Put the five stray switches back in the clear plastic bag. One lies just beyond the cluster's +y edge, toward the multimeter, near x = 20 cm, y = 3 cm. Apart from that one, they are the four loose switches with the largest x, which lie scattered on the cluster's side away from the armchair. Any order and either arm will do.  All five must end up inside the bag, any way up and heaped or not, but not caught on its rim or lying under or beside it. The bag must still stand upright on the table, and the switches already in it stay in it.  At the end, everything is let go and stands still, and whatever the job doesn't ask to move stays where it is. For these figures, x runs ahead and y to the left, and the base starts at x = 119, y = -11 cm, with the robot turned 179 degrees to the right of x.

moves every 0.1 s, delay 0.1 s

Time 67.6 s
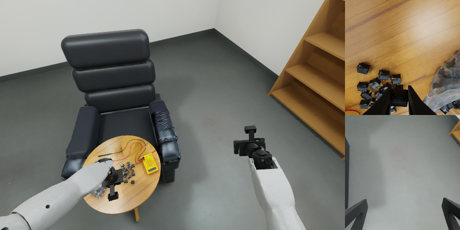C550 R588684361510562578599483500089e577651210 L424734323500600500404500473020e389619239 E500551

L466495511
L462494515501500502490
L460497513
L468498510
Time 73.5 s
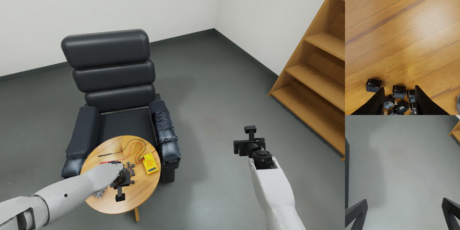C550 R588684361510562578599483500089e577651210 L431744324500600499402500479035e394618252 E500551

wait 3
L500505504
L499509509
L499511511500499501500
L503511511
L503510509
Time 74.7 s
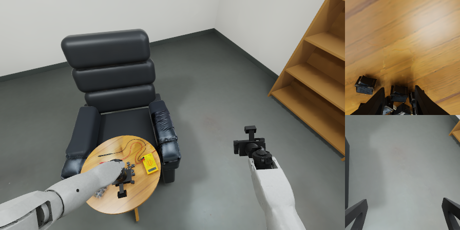C550 R588684361510562578599483500089e577651210 L430751330500600500403500477035e401621257 E500551

L500505504
L500503502500501500471
L501501501500501500471
L500501500500501500485
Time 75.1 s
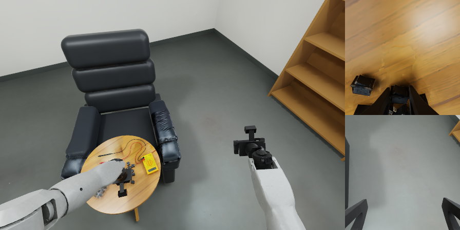C550 R588684361510562578599483500089e577651210 L430752331500600500403500477021e403622258 E500551

L500500500500500501488
L500500500500500501488
L500500499500500500488
L500492499
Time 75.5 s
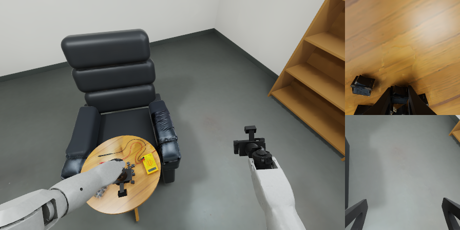C550 R588684361510562578599483500089e577651210 L430752331500600500403500477020e403622258 E500551

L500484500
L497472500
L488465500
L483468501e472478497
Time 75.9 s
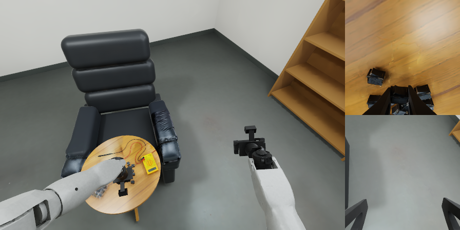C550 R588684361510562578599483500089e577651210 L432745331501600500402501478020e399619257 E500551

L481475502e478480499
L487485504
L495492503
hold
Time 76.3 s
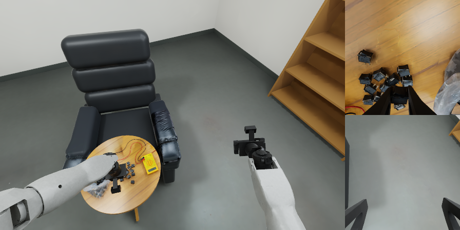C550 R588684361510562578599483500089e577651210 L425737332500600500403500477020e391613256 E500551

L503500499
hold
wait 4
L492496501500501500490
L484492502500502500490
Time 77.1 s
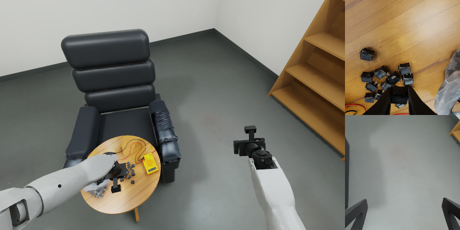C550 R588684361510562578599483500089e577651210 L425736332500600500403500477020e390613255 E500551

L474489504500504500490
L464488507500504501490
L459490510501503502490
L459494510501503501490
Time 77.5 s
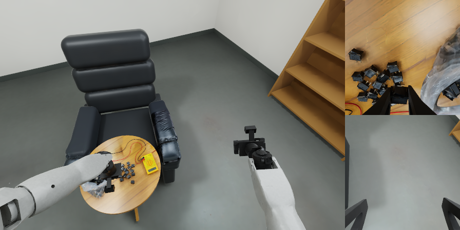C550 R588684361510562578599483500089e577651210 L418734332501600499402501483020e387610255 E500551

L463497507500503501490
L465498506500503501490e495488508
L472503507e499491510
L474503511501502501490
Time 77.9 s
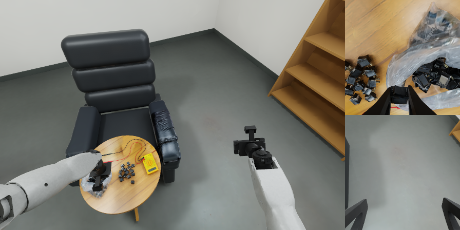C550 R588684361510562578599483500089e577651210 L405735333501600498401501487020e385607256 E500551

L482509511
L493516507
L503517503
L505514499
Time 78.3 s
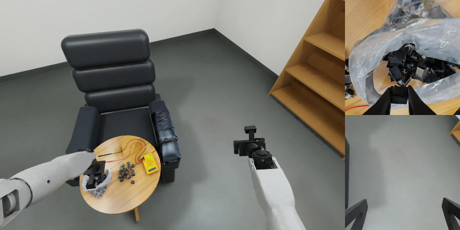C550 R588684361510562578599483500089e577651210 L397738336500600500401500487020e388607260 E500551

L502507500500500500514
L498502501501500500508
L498499501501500500506
L496499500
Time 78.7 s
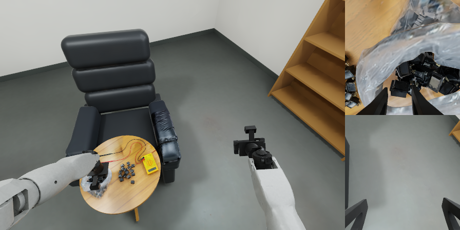C550 R588684361510562578599483500089e577651210 L400741336501600500401501488028e391610261 E500551

L496499500
L497499500
L499490500
L498482500
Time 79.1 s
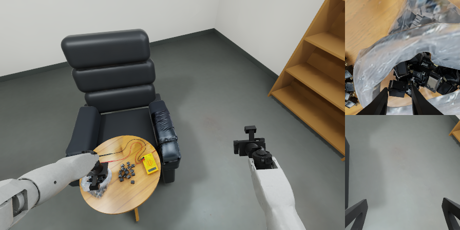C550 R588684361510562578599483500089e577651210 L399741336500600500401500488028e390609260 E500551

L505479500
L511480499500501500500
L526487499500502499509e494491502
L535494498500503499509e500496505
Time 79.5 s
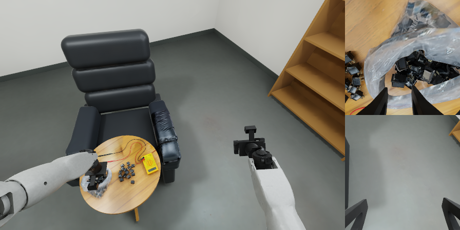C550 R588684361510562578599483500089e577651210 L401735334499600499401499489029e385605258 E500551

L531497501501503499505
L533498502
L535499498500502500500
L540500497
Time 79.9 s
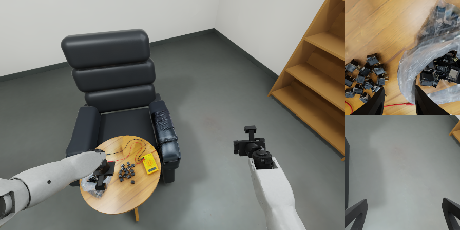C550 R588684361510562578599483500089e577651210 L411733334499600500400499492035e386605259 E500551

L546501495500503498500
L547501495500503498500
L533500496
L529501498500502499500
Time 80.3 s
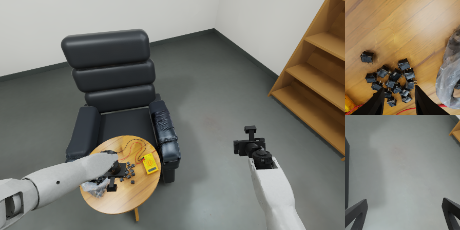C550 R588684361510562578599483500089e577651210 L427733332499600500400499495035e389607260 E500551

L529501498
L521501499
L519507498500502499500
L517511498
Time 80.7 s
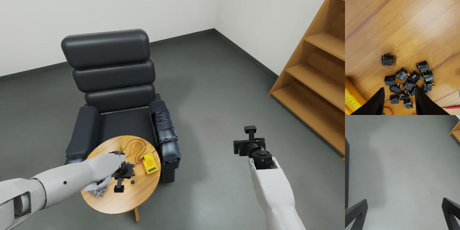C550 R588684361510562578599483500089e577651210 L434734332499600500400499497035e391609261 E500551

L514510499
L509511498
L504512499
L501511501
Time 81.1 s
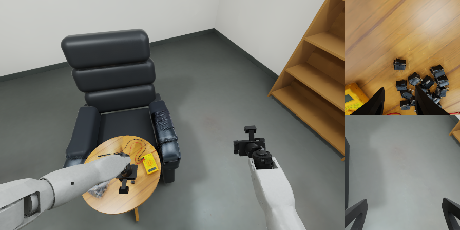C550 R588684361510562578599483500089e577651210 L439738332500600500400500498035e395612263 E500551

L502509500500501500500
L504508500
L504508500
L503508500
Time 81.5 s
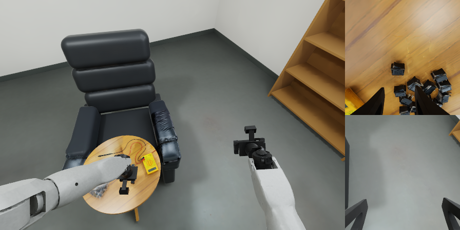C550 R588684361510562578599483500089e577651210 L439741332500600500400500499035e397614263 E500551

L502507500
L502504499
L502502500
hold
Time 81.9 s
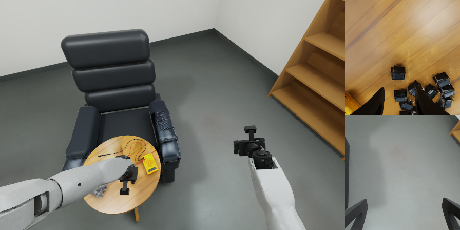C550 R588684361510562578599483500089e577651210 L439743331500600500400500499035e398615263 E500551

L502500501
L502500500
L502500500
L502500500
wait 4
L501505499
L501510498
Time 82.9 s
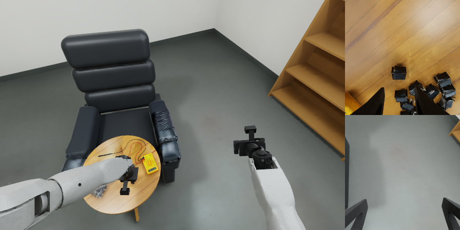C550 R588684361510562578599483500089e577651210 L439744332500600500400500499035e399615263 E500551

L502513496
L502513496
L501513498
L500513500
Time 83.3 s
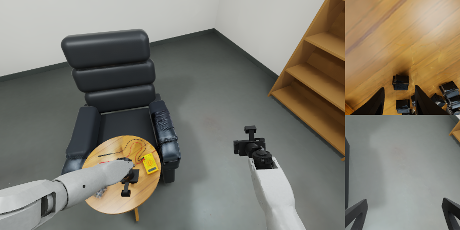C550 R588684361510562578599483500089e577651210 L440748331500600500400500499035e402617264 E500551

L500510500
L501508499
L500504499500500500471
L499502500500500500471
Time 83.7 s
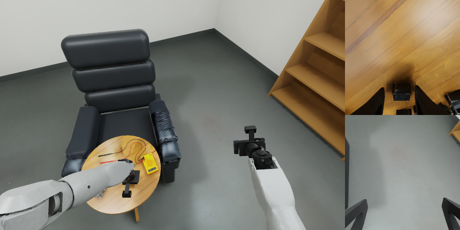C550 R588684361510562578599483500089e577651210 L440752331500600500400500499029e405619264 E500551

L499500500500499500485e501503496
L499500500500499500488
L499502497499500500488
L498501498499500500488
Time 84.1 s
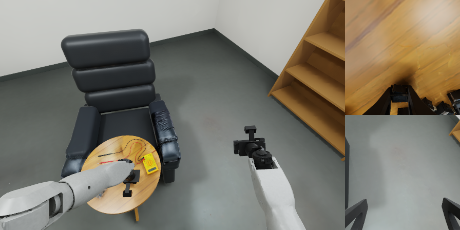C550 R588684361510562578599483500089e577651210 L441752331501600501400501498019e405620263 E500551

L498492499
L499484500
L497472500
L490464503
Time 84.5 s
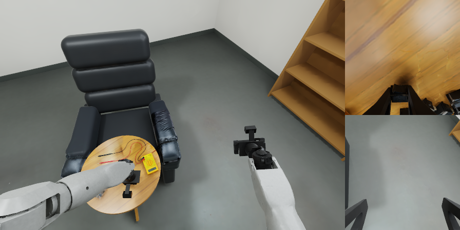C550 R588684361510562578599483500089e577651210 L441749329500600499400500499019e402618263 E500551

L485466505
L482472507
L490484504
L497493502
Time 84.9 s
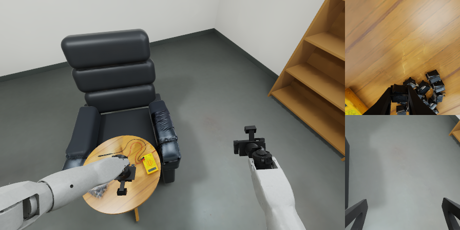C550 R588684361510562578599483500089e577651210 L436738330500600500400500499019e394613261 E500551

L500497502
L504498501
L504498501
L502499501
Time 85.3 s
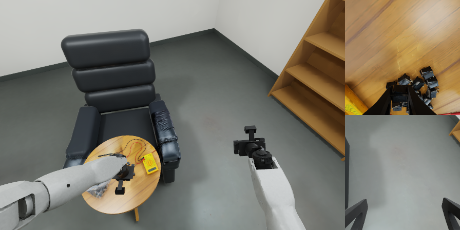C550 R588684361510562578599483500089e577651210 L435737331500600500400500498019e393611261 E500551

hold
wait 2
L491496501
L482492501
L470490502
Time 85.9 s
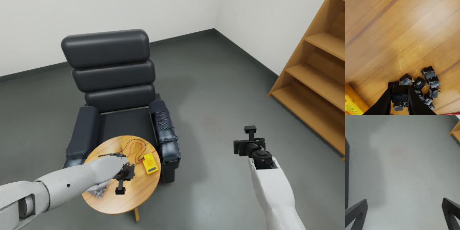C550 R588684361510562578599483500089e577651210 L435737330501600499400501499019e392611260 E500551

L458490503
L463491504
L464494504
L464497503
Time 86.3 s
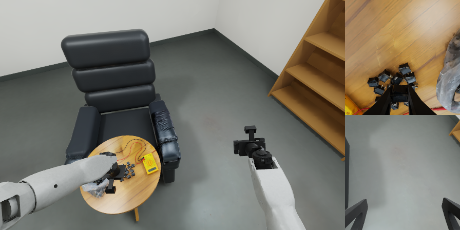C550 R588684361510562578599483500089e577651210 L424733331501600499400501498019e387607258 E500551

L464498502
L462498502
L457498503
L459499503
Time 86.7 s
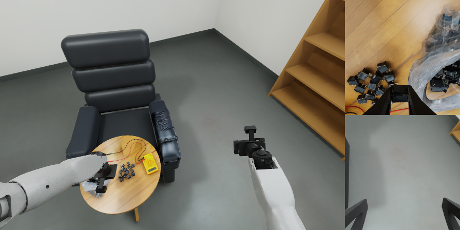C550 R588684361510562578599483500089e577651210 L412733331502600499400502499019e384605257 E500551

L460499503
L461499503
L465502502
L467505502
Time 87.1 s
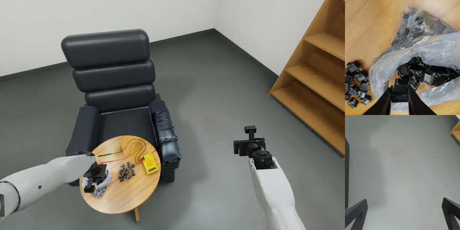C550 R588684361510562578599483500089e577651210 L398734332502600499400502499019e382603257 E500551

L479512502
L487518502
L499517502
L505513502
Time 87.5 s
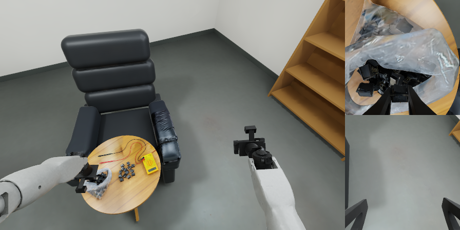C550 R588684361510562578599483500089e577651210 L388737332500600499400500497019e384604258 E500551

L503508499500501500514
L498503499500501501508
L497500500500500501505
L496499500
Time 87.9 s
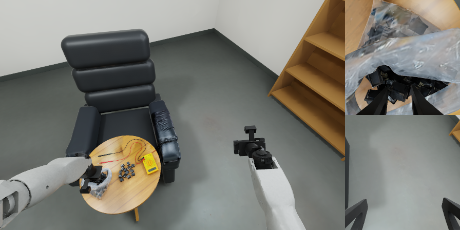C550 R588684361510562578599483500089e577651210 L392741332501600499400501499027e387607259 E500551

L496499500
L496500500
L497492500
L498485500
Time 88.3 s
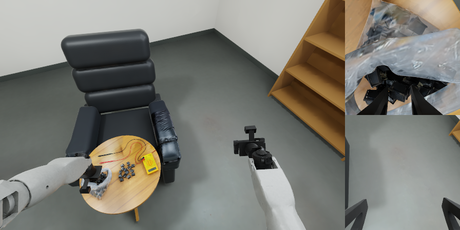C550 R588684361510562578599483500089e577651210 L391741332501600499400501499027e386606259 E500551

L498476500
L498470502
L498468506501500500540
L497469507501500500540
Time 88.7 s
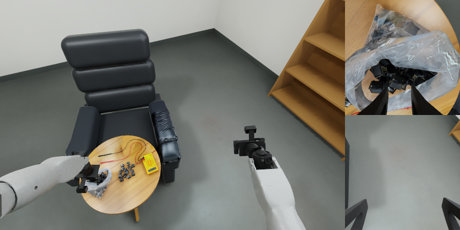C550 R588684361510562578599483500089e577651210 L391733331500600499400500499033e381601256 E500551

L499471507500500500540
L500472509500500499531
L500476511501500499519
L500479511501500500507
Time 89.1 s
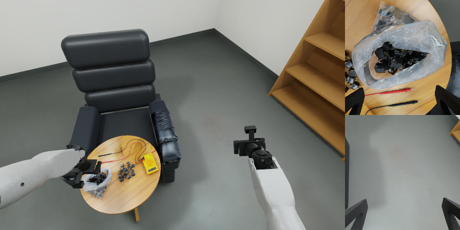C550 R588684361510562578599483500089e577651210 L390722334500600499400500499086e376596255 E500551

L500486507
L502490505
L501494503
L501497501
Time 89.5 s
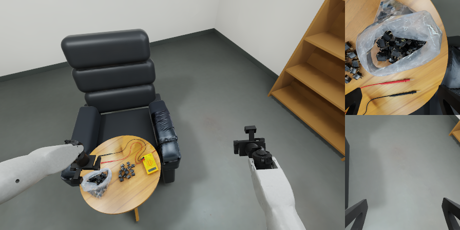C550 R588684361510562578599483500089e577651210 L390717336500600500400500499089e375593255 E500551

hold
hold
hold
hold
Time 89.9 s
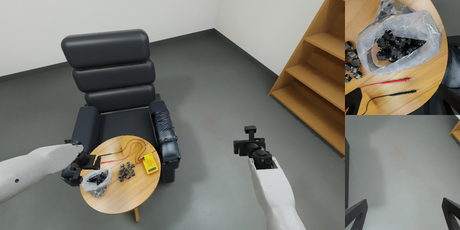C550 R588684361510562578599483500089e577651210 L390717337500600500400500499089e375593255 E500551

hold
hold
hold
hold
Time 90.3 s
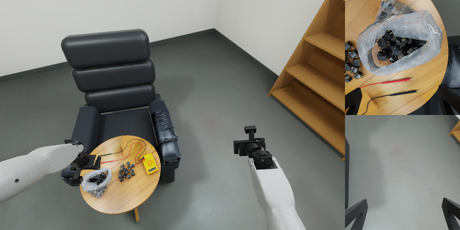C550 R588684361510562578599483500089e577651210 L390717337500600500400500499089e375593255 E500551

hold
hold
hold
hold
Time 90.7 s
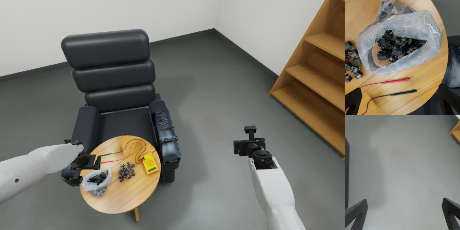C550 R588684361510562578599483500089e577651210 L390717337500600500400500499089e375593255 E500551

done
